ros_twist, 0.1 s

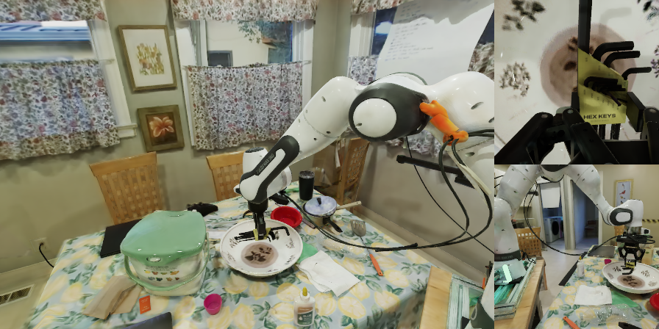R 662 -41 123, 1 -2 -100, -76 65 -2, 49. Camera 161 560 711, 63 -69 -36, -76 -65 -6

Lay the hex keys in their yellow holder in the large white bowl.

twist: {linear: {x: 0.007, y: -0.013, z: -0.119}, angular: {x: 0.01, y: 0.01, z: -0.05}}
gripper: {position: 0.009}
